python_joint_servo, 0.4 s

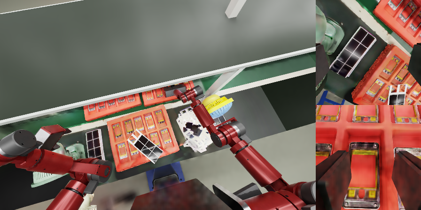R joints 156 -101 -89 -20 -15 45 14, 660 -206 60, 66 0 -75, 0 -100 0, 38. L joints -138 -113 88 -113 36 142 -23, 419 430 299, 27 1 -96, 64 -75 17, 78. Camera 275 -8 904, 30 -8 -95, -25 -97 0
right.servo_j([2.718, -1.765, -1.558, -0.346, -0.253, 0.791, 0.244])
right.gripper.move(0.038)
left.servo_j([-2.408, -1.980, 1.544, -1.980, 0.636, 2.478, -0.396])
left.gripper.move(0.078)

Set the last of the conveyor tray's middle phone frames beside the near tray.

right.servo_j([2.698, -1.715, -1.476, -0.423, -0.335, 0.897, 0.301])
